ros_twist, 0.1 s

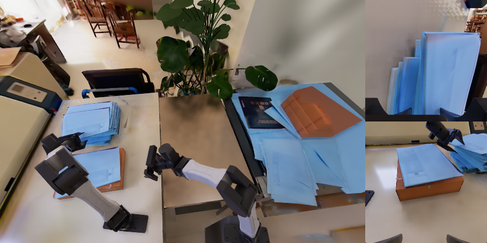R 228 214 84, -3 90 -43, 100 3 -1, 74. L 392 638 76, 75 27 -60, 53 28 80, 49. Camera -52 23 865, 62 4 -79, 8 -100 2

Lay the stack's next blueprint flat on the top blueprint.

right_twist: {linear: {x: 0.000, y: 0.000, z: 0.000}, angular: {x: 0.00, y: 0.00, z: 0.00}}
right_gripper: {position: 0.074}
left_twist: {linear: {x: 0.016, y: 0.024, z: 0.016}, angular: {x: 0.04, y: -0.06, z: 0.03}}
left_gripper: {position: 0.048}
